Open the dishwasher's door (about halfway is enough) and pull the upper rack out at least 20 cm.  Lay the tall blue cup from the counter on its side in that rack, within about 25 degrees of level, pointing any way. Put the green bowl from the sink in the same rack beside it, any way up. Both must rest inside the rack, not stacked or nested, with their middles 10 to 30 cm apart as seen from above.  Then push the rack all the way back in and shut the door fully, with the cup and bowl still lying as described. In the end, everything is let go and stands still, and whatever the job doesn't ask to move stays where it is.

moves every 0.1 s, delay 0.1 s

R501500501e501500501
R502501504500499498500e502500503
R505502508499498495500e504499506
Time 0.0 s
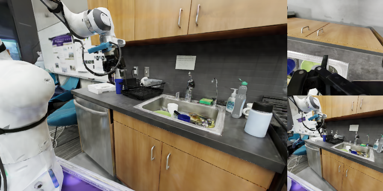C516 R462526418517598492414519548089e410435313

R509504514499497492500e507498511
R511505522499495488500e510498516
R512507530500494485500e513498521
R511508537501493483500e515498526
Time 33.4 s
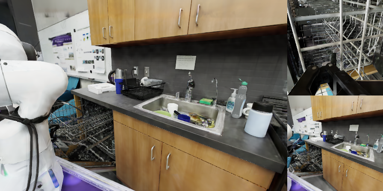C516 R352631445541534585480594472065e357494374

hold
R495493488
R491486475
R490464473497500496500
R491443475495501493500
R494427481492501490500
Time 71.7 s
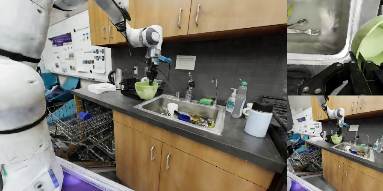C516 R514537442495600492448491415008e443446357

R501503503
R503503503
R503502504
R504502504
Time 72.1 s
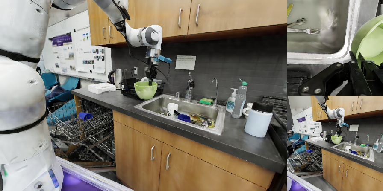C516 R514538442495600492448491415008e443446356

R503502504
R503502503
R503501503
R502500503
R502499502
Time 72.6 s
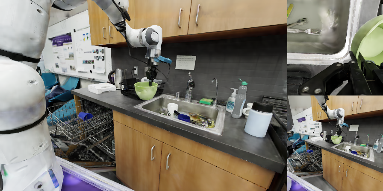C516 R514539443495600492448491415008e443446357

R502499502
R502499502
hold
hold
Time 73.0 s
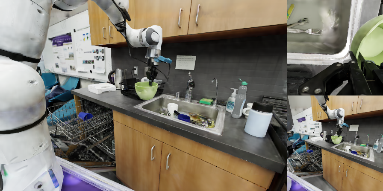C516 R515538443496600492448491415008e443446357

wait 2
R499499498
R499499498
R499499498
R496500501e499500500
R488502510499501500493e498501503
R476504523e497503509
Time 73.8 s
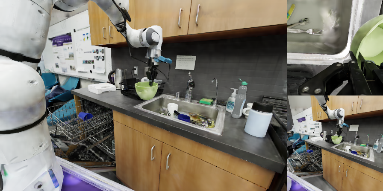C516 R514539444496600492449491415008e443447358

R460508539499503499493e495506515
R442512554498504498493e492509521
R426516565498505498493e490512527
R413519571498506497493e488515531
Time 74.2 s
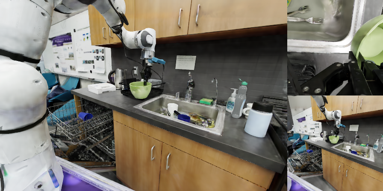C516 R502540455495600492448491415008e441448361

R402521573499507496493e485517533
R392522572499508495493e481519535
R381522569500509495493e478521536
R371522564500509495493e474523536
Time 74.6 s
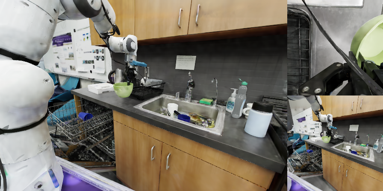C516 R469546476495599491444489418008e436452370

R411516544501507496493e482518526
R407516539501508496493e480519525
R400516534502509497493e478519524
R378517531502510498493e472522525
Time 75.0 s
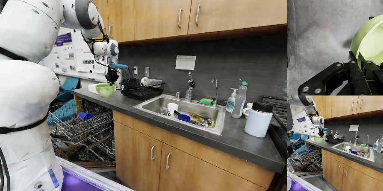C516 R433552489496599490439489421008e427458379

R362518525502510499493e466523524
R401513517502508499493e475518518
R407511511502508499493e476517515
R412510507502509500493e477517513
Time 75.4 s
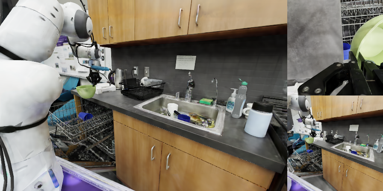C516 R394557494494599490435488425008e418463385

R406509502502510500493e475518513
R404509498502509500493e474518511
R414508495501508500493e476516509
R434506497502507500493e481513507
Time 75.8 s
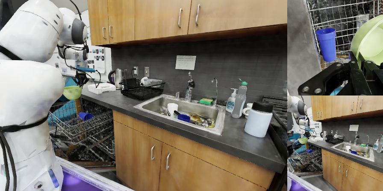C516 R365559492492599489430487430008e410467388

R460503501502506500493e489510505
R483501505502505500493e496506504
R497499508502504499493
R502499508503504499493
